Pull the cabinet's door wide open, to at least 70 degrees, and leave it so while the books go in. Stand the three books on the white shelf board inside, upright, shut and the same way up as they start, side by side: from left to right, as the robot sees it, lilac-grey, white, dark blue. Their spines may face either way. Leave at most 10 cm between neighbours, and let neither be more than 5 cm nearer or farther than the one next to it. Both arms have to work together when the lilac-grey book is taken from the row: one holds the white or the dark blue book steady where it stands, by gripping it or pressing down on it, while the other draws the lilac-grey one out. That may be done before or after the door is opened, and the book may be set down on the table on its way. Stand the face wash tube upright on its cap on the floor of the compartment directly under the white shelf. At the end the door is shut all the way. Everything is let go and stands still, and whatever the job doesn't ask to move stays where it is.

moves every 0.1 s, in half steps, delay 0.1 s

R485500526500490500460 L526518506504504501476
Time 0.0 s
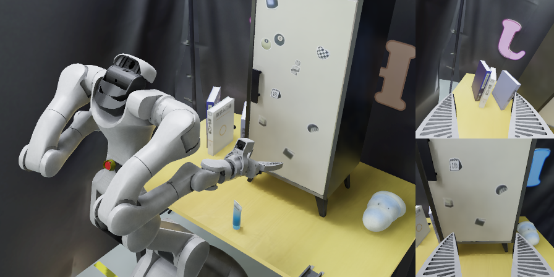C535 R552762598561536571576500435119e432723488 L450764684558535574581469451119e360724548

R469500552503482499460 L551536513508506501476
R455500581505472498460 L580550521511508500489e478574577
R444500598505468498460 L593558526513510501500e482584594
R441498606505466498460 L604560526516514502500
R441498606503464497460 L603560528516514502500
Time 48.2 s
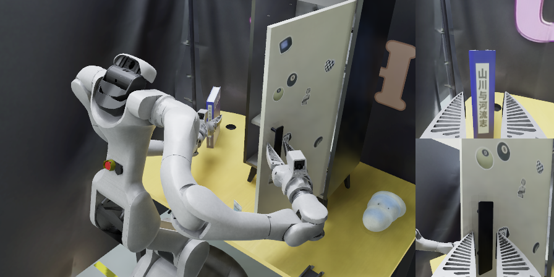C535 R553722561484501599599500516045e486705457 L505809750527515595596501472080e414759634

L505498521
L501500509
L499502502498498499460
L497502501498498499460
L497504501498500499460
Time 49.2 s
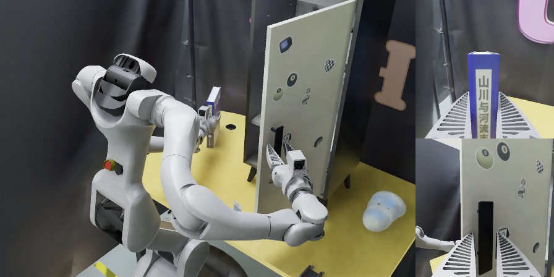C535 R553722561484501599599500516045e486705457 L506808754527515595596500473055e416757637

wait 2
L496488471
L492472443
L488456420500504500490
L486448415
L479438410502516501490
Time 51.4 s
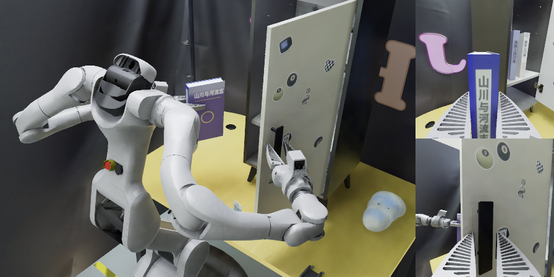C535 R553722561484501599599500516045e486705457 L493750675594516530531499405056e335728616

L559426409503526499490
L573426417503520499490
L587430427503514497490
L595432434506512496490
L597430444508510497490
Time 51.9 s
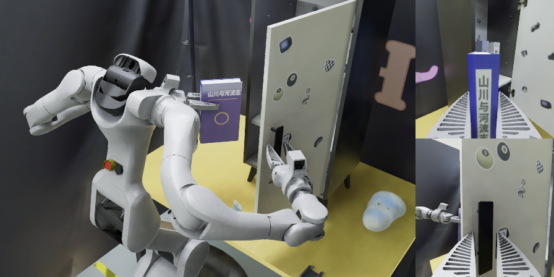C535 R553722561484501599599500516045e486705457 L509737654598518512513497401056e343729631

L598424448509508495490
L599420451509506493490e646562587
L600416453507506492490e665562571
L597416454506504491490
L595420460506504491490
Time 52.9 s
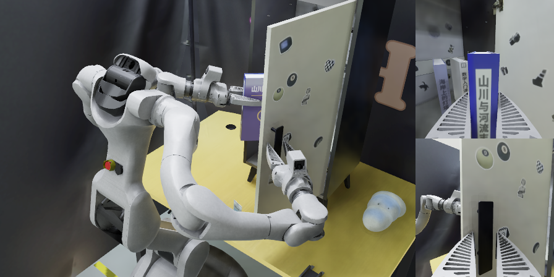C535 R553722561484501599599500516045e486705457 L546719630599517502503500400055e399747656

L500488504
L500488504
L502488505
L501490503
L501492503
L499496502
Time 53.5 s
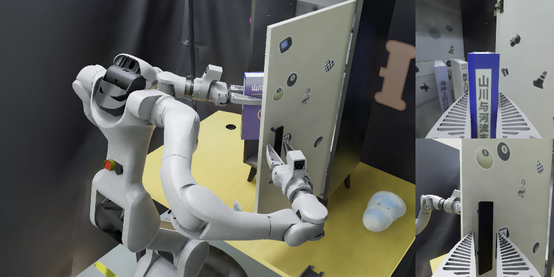C535 R553722561484501599599500516045e486705457 L546718630599516503503500400055e399747656

hold
hold
hold
hold
L532502500500496500490
L563502497501492498490
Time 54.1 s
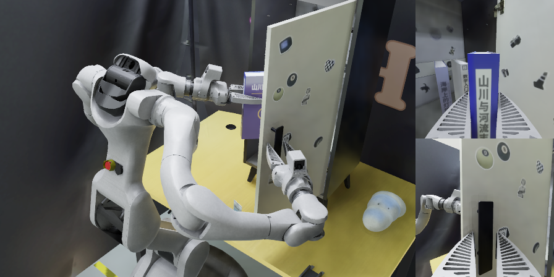C535 R553722561484501599599500516045e486705457 L547717631599516504504500400055e402747656

L592498495499488497490
L605494496499484497490
L611492496500480500490
L612490499498480499490
L612490505499476497490
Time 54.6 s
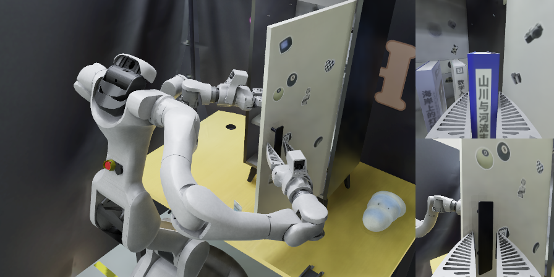C535 R553722561484501599599500516045e486705457 L570719631597516518518500402055e425747649

L610494509501472498490
L606494516500470500490e606472417
L604492519498470499490e600464415
L593498519496474499490
L585498525498476499490
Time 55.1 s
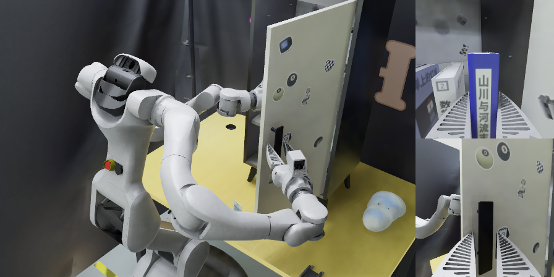C535 R553722561484501599599500516045e486705457 L598720638588516544545500411055e452738634

L569498533500480500490
L560498528501484498490
L534508518501490498490
L514518503
L503520497
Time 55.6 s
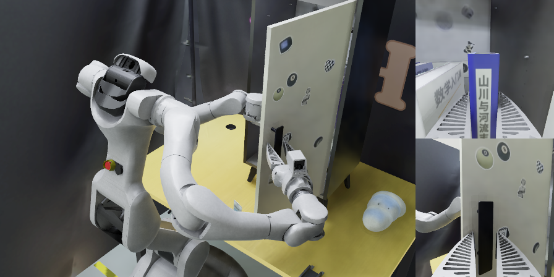C535 R553722561484501599599500516045e486705457 L610722644582515555555499417055e462729628

L501520496
L501514498
L501508496
L501506496
L501506496
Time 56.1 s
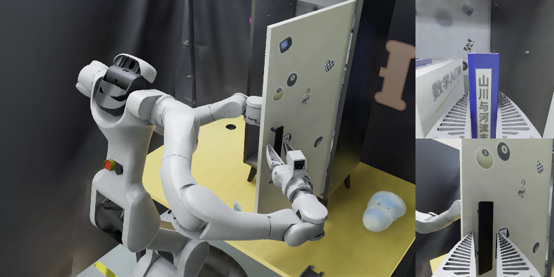C535 R553722561484501599599500516045e486705457 L610724644582515555556499417055e462729628

L501506496
L500506496
L501504498
L501504498e502494505
L501504498
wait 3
L500502500500500500519
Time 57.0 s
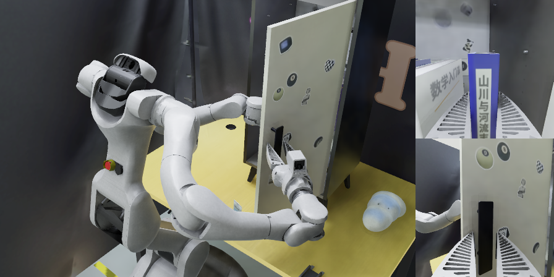C535 R553722561484501599599500516045e486705457 L610724644582515555555499417055e462729628

L500502500500500500519
L500502500499500502518
L499500502502500501505
L499498502
hold
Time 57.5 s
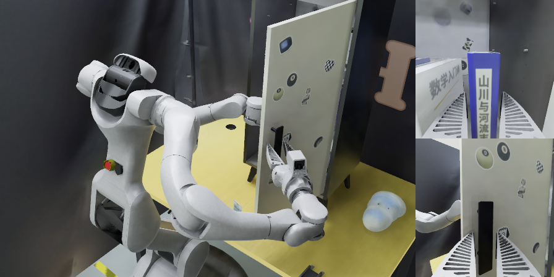C535 R553722561484501599599500516045e486705457 L610725644583515554555500417072e462729628

hold
L474498483
L449498465
L424508449499508502500
L410512443499516502500
L401532452499518504505e408592494
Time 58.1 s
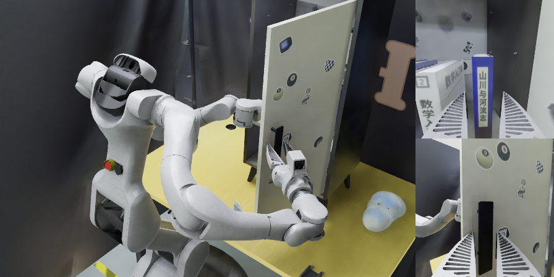C535 R553722561484501599599500516045e486705457 L599723636585514551552500415072e455737628

L396550464499518504505e396590485
L396572470496516505500
L397578479498512506500
L398580479500512506500
L399578478499514508500e374548493
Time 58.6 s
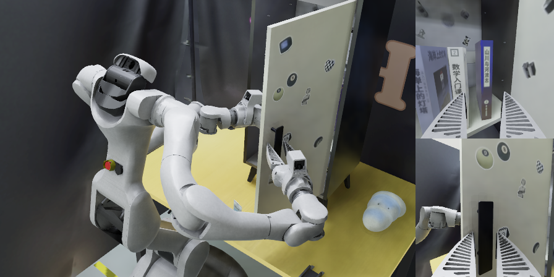C535 R553722561484501599599500516045e486705457 L575733628590516540540500408076e430754629

L399578478497514507500e368538491
L397582477497512507500
L398578479498512506500
L398574481499512504500
L398574481500512506500
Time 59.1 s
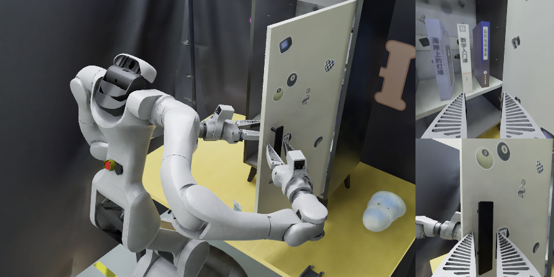C535 R553722561484501599599500516045e486705457 L551750623594519529529500404076e399760632

L396574481500512506500
L398572479500514506500e363450519
L399578478500514506500e370436518
L406588472498514506500
L412594472500514506500
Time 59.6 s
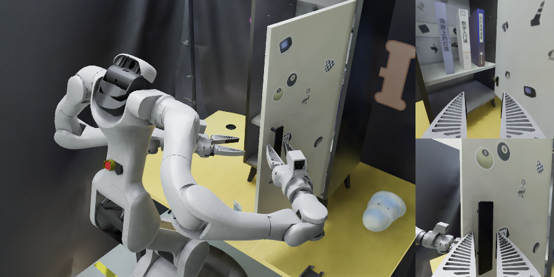C535 R553722561484501599599500516045e486705457 L525768617596522517517500401076e368749638

L424604475499514508500
L433610474499514508500
L450614474500514506500
L462618470500514506500e490504481
L480618475500512504500e503524471
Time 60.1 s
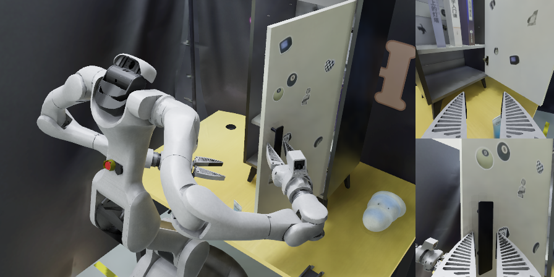C535 R553722561484501599599500516045e486705457 L512794611596527505505501400076e358741640

L491618473499510504500
L502616473499510504500
L509612478500510504500
L510604480501510503500
L510600480499510502500
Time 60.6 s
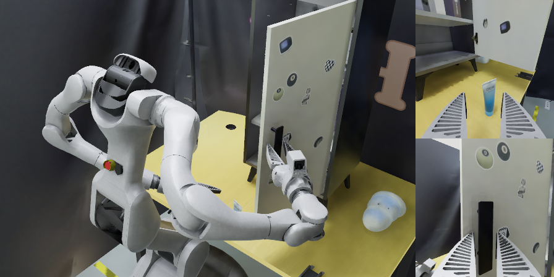C535 R553722561484501599599500516045e486705457 L510821605595531497496500400076e363748635

L510578485499506502500e536534473
L511556489500504500500e529526475
L506526491
L501508496
L501498496
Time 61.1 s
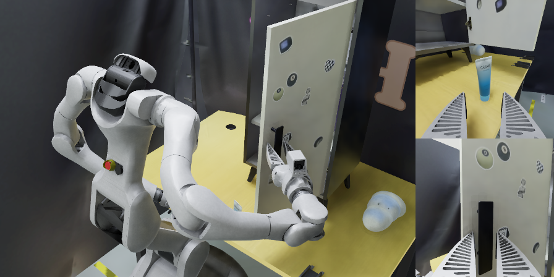C535 R553722561484501599599500516045e486705457 L512835602595532492492500400076e371754631

hold
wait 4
L523508496500500500495
L547516495500500500495
L566520496500500500492
L572522496502500501492
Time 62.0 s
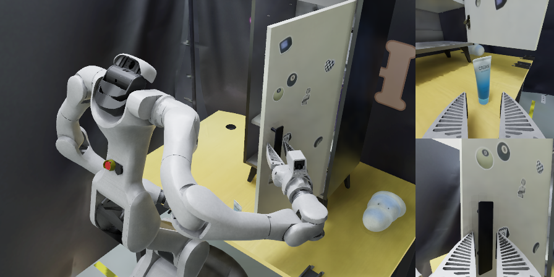C535 R553722561484501599599500516045e486705457 L517838601595532492492500400070e375757629

L568520497502500501492
L562516496
L546512497
L537510499
L520504499
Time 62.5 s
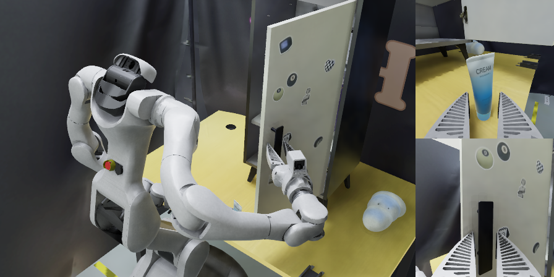C535 R553722561484501599599500516045e486705457 L531842600594532492492501400062e388761627

L509498499
L503498499498500499495
L500500500500500500495
L499500502500500500492
L499500502500500500492
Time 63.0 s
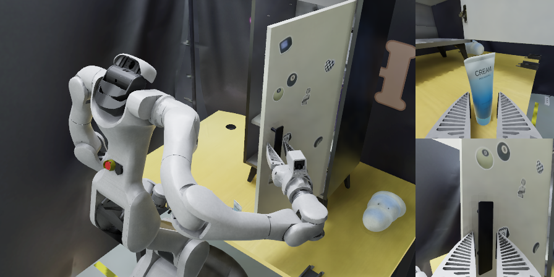C535 R553722561484501599599500516045e486705457 L533842600594532492491500400056e390761627

L499500502500500500492
L499500502500500500492
L500500500500500500492
L500500500500500500492
L500500500500500500492
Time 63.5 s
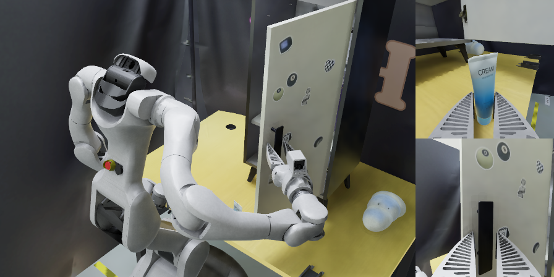C535 R553722561484501599599500516045e486705457 L532843600594532492491500400042e390761627

L500500500500500500495
L500500500500500500495
L500500500500500500506
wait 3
L506474511
L513448522
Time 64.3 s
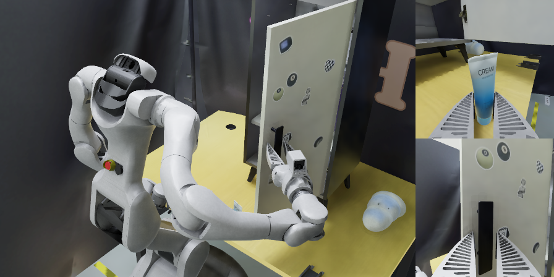C535 R553722561484501599599500516045e486705457 L533842600594532492491500400040e390761627

L520424538
L522414543
L531416557500496500500
L537422570500492500500
L543434581502488501500e502498507
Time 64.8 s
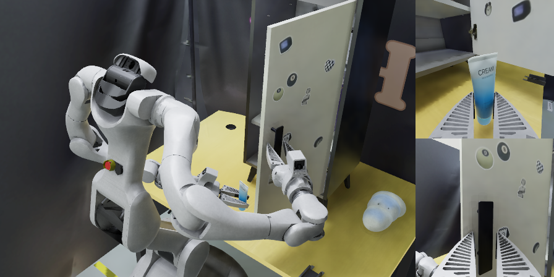C535 R553722561484501599599500516045e486705457 L539823611595532494493500400040e384758634

L549442588502484501500e513502501
L550450580500484500500
L553448585501484498500
L552446587501484498500
L550448582501484498500
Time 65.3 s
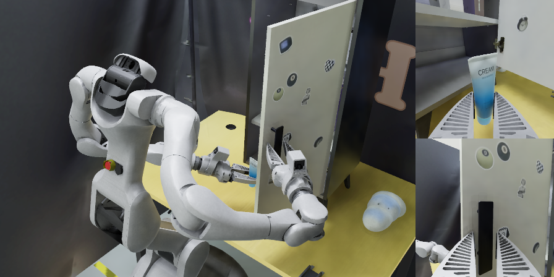C535 R553722561484501599599500516045e486705457 L550810632594532506506501400040e388758636

L540458563501488498500
L530468548498492499500
L515482527
L506490511e504504491
L501496503e501506487
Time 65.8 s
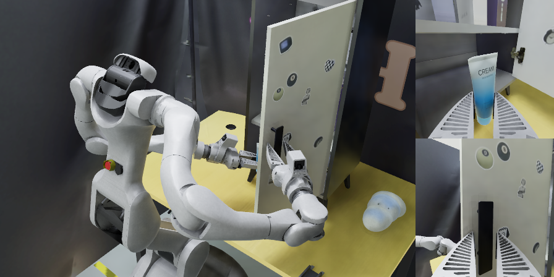C535 R553722561484501599599500516045e486705457 L557803644594532513514500401040e394758638

hold
hold
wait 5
L529502509500494500500
L557504518502488501500
L583502524501484498500
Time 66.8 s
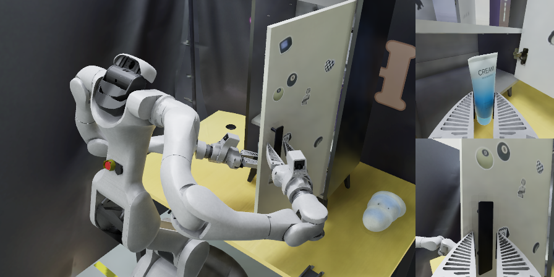C535 R553722561484501599599500516045e486705457 L561803645593532516517500401040e398759636

L594500528501482498500
L599496528501480498500
L599492526501482498500
L589494520499484497500
L577494517499486497500
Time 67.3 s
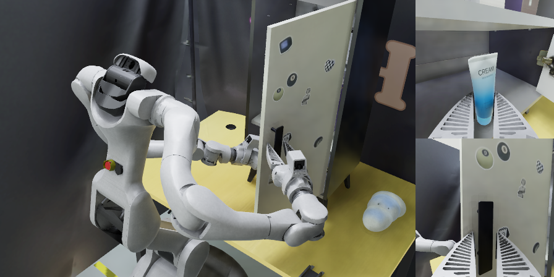C535 R553722561484501599599500516045e486705457 L582805652589532531532501405040e421758631

L548506508501492498500
L523514502
L506520502
L502516501
L503506499
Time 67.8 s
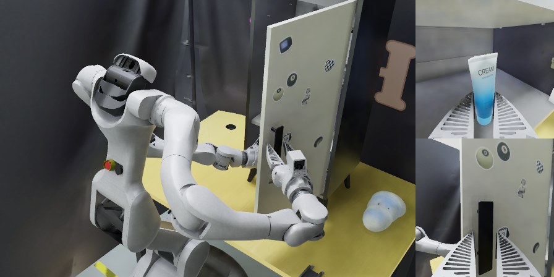C535 R553722561484501599599500516045e486705457 L589809654588532535537500407040e433754629

hold
hold
hold
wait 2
L500500500500500500525
L500500500500500500525
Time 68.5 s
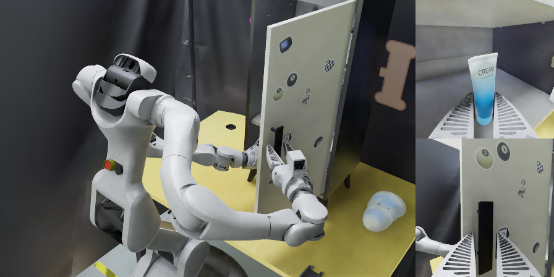C535 R553722561484501599599500516045e486705457 L590809654588532535537501407049e434753629

L500500500500500500517
hold
hold
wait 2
L472498489
L444496478
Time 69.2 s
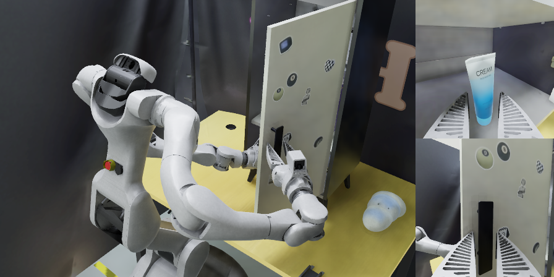C535 R553722561484501599599500516045e486705457 L589808654588531535537501407064e432754629

L407502470
L389504465
L381492468499502502500
L380480477500506500500
L384466489501508498500
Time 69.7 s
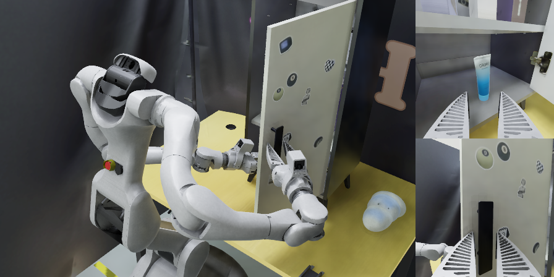C535 R553722561484501599599500516045e486705457 L568803646589530534535500406064e408761626

L386460494501508498500
L390452496501510498500e375484500
L391452494501510498500e376474499
L390454489501510498500
L391454487501510498500
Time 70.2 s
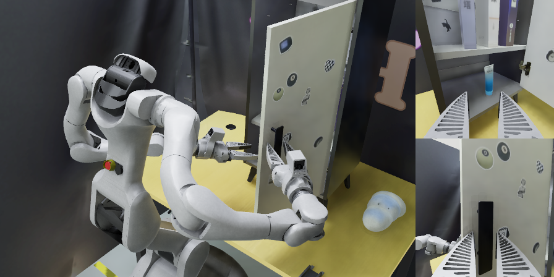C535 R553722561484501599599500516045e486705457 L542789646593526527528500404064e378758627

L393450488501510496500
L394450486500510496500
L397452483499510497500
L402456481501512498500
L424468481501510498500
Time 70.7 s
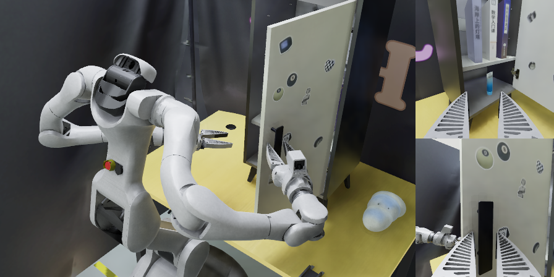C535 R553722561484501599599500516045e486705457 L518774646596521521521500402064e353742630

L441482481498508499500e447440492
L468494488e472470489
L487502489
L498500495
hold
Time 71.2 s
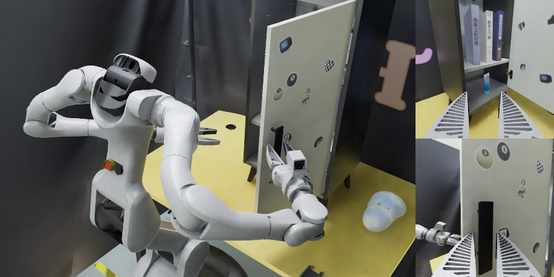C535 R553722561484501599599500516045e486705457 L508770644597520516517500401064e343731630

hold
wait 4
R478500524500508500500
R458500548500514500500
R439502573500522500500
R436500587500526500500
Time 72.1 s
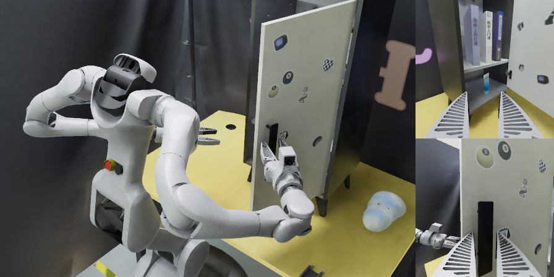C535 R548722568492501600600500508045e478703457 L508770643597520516517500401064e342731630

R439494596502528501500e384508523
R447494602502528501500e385524535
R462490608502530501500
R470488611503530499500
R477488613503528499500e449542538
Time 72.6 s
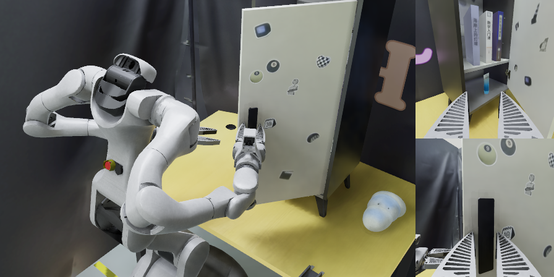C535 R535723594517501599599501483045e455705462 L508770643597520516517500401064e342731630

R484486616501528498500e473562535
R497486617501528498500
R501486618503526499500
R509484620503526497500
R517480621502526494500
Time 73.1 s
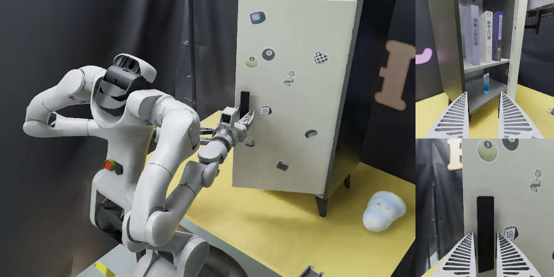C535 R533724623542503591591502458045e453724473 L508770643597520516517500401064e342731630

R529476612502524494500
R537472603503522493500
R539474586505520493500
R540478574504518495500
R538484562503516499500
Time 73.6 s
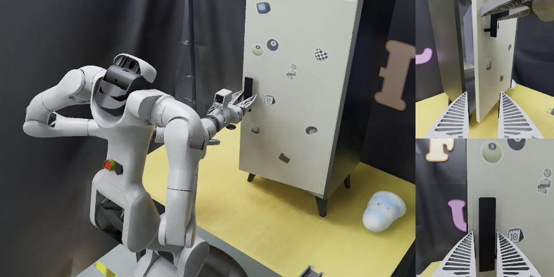C535 R539724647558502581581501442045e466756503 L508770643597520516517500401064e342731630

R538486558503516499500
R531488547503514499500
R524490537501510498500
R521492530500508500500
R519494527500508500500
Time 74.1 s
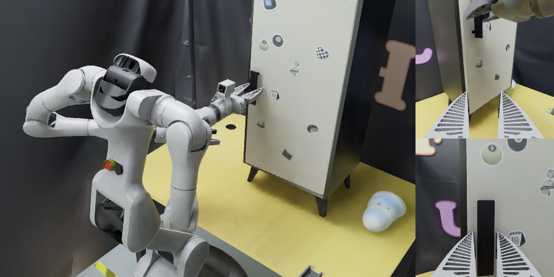C535 R546722659567501574574501433045e467762524 L508770643597520516517500401064e342731630

R511494517
R503496508
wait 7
R502500501
R504500501
R503500503
R503500503
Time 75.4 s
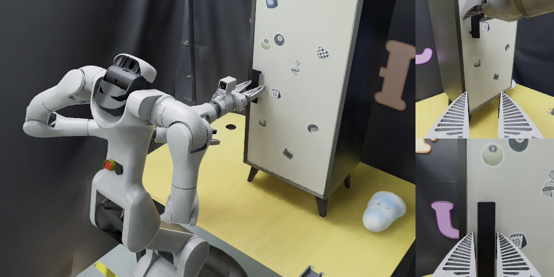C535 R548722662569501572572501431045e468762530 L508770643597520516517500401064e342731630

R506500502
R506500502
R505500504
R500500500
R500500500
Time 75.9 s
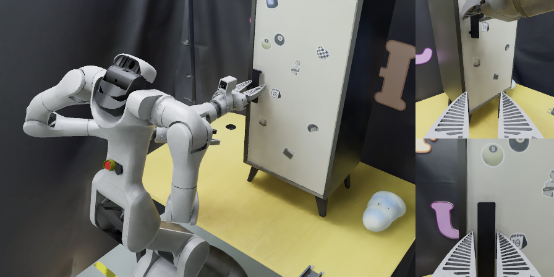C535 R548721662569501572572501431045e467762530 L508770643597520516517500401064e342731630

hold
hold
R484500481500500500515
R467500463500500500515
R472506472500500500509
R476506473
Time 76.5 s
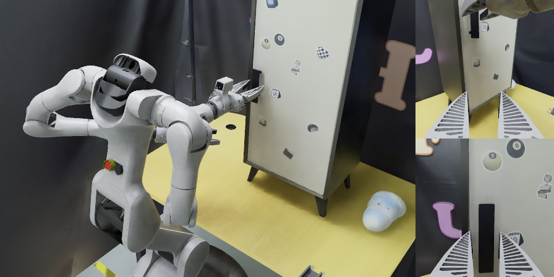C535 R544721658569501572572500431058e466762525 L508770643597520516517500401064e342731630

R473504470
R473504470
R480504475
R484502481
R485502483
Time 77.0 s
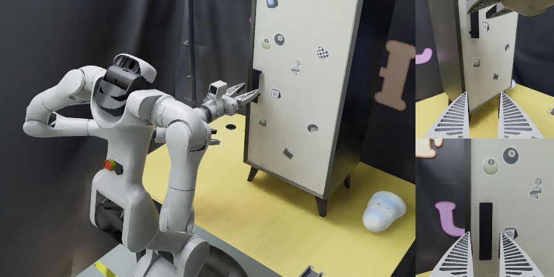C535 R539721653569501572572500431058e464760518 L508770643597520516517500401064e342731630

R486502486
R490502487
R491502490
R491502490
R491502490
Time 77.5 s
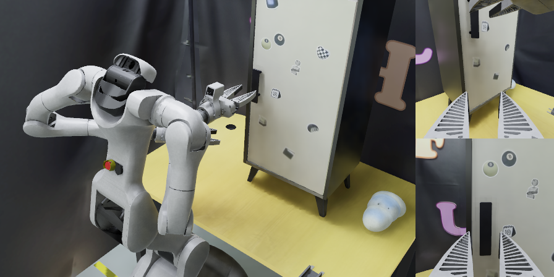C535 R537721650569501572572500431058e463759514 L508770643597520516517500401064e342731630

R491502490
R494500493
R497500497e489496496
hold
R496502500
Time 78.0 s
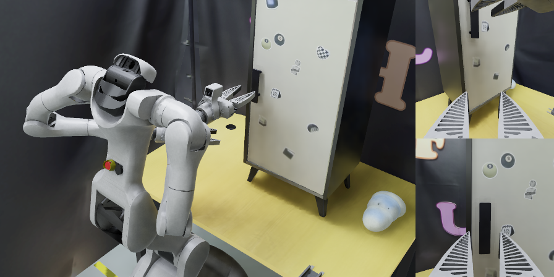C535 R536721649570500572572500430058e463758512 L508770643597520516517500401064e342731630

R497502501
hold
hold
hold
hold
hold
